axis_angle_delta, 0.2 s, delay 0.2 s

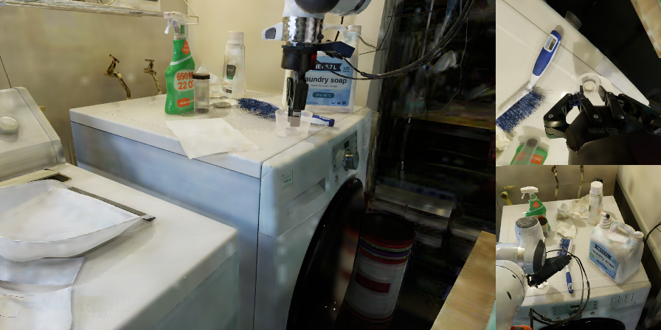R 531 30 36, -1 0 -100, -72 70 1, 41. Camera 90 641 216, 64 -67 -37, -71 -70 4

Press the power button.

position: -2.5 -1.7 5.7; rotation: 0.76 -0.14 -0.63 8.4; gripper: 4.1
